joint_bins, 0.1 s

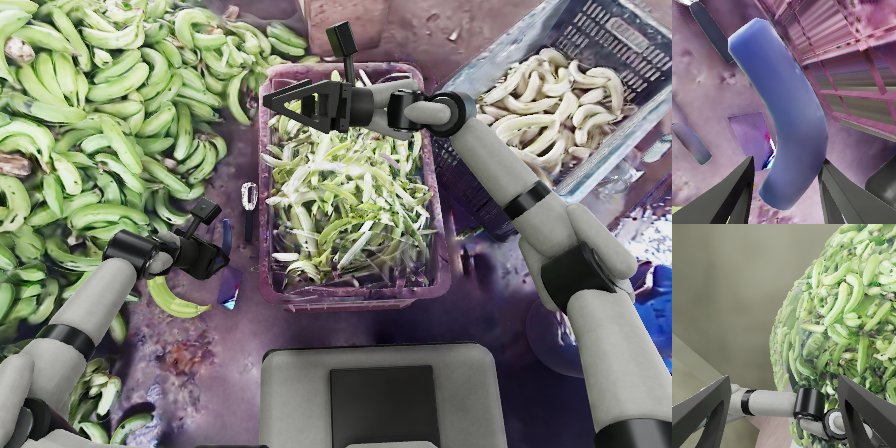R joints -55 10 -41 -66 93 40 -54, 509 177 548, -13 95 28, 59 30 -75, 67. L joints -43 72 -61 -93 56 37 -36, 380 333 191, 13 -41 -90, -51 -81 29, 40. Camera 177 114 1032, 31 -3 -95, -2 -100 3

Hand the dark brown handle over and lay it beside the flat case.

128 128 128 128 128 128 128 193 129 125 115 130 108 124 135 93
